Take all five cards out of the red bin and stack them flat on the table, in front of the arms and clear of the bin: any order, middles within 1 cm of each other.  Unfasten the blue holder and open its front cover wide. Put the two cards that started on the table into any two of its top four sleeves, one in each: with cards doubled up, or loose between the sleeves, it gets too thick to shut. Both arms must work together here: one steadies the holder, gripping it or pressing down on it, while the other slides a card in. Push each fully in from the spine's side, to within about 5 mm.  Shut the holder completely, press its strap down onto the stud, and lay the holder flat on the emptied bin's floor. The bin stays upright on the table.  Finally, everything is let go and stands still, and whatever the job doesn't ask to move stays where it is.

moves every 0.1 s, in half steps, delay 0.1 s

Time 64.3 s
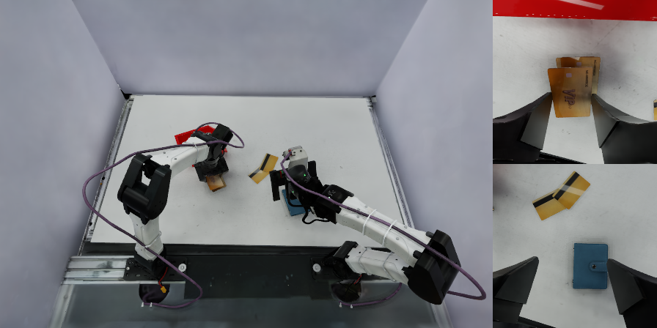C559 R536705356481563575596498526095 L469730373485595527592504538053

L508502515505496497500
L507496511505496497500
L503496508
L502498504
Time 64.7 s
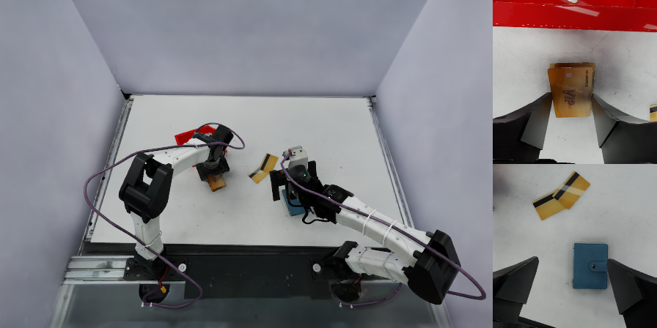C559 R536705356481563575596498526095 L470731375486595529592502538053

hold
hold
hold
L500502500
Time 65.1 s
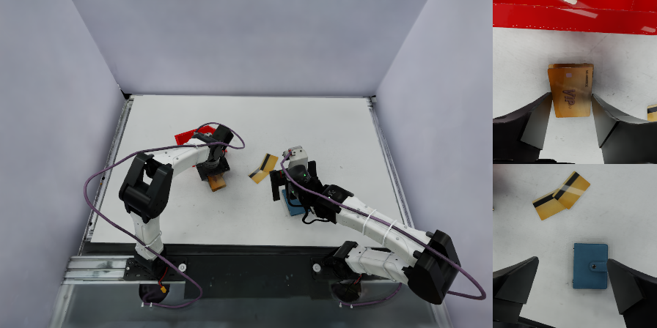C559 R536705356481563575596498526095 L470731375486595529592501540053

L502506501
L500512503
L500516500
L498514499
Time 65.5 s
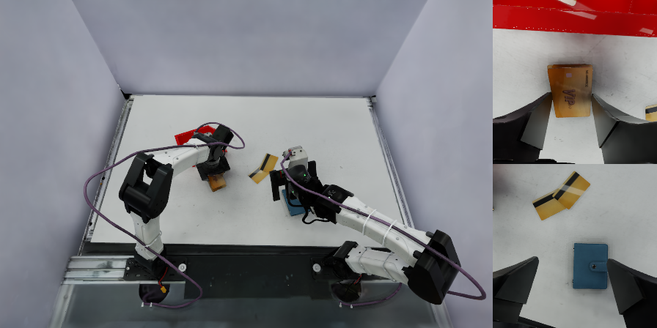C559 R536705356481563575596498526095 L470731376487595530592500540053

L498512499
L497508500
L497506500
L498506499499502502515
